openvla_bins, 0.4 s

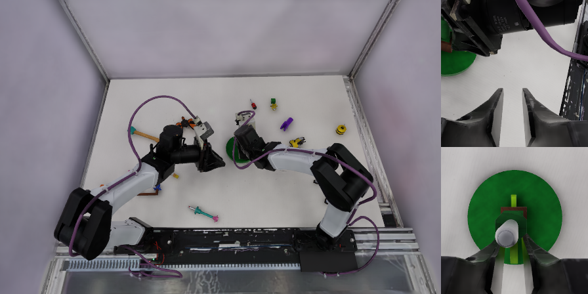R 88 4 1039, -19 -28 94, 96 -24 12, 20. L 0 45 897, 93 -6 37, 34 54 -77, 21. Camera 968, -3 -48 -88

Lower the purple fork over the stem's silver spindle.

157 118 113 115 141 153 122 128 128 128 128 128 128 59
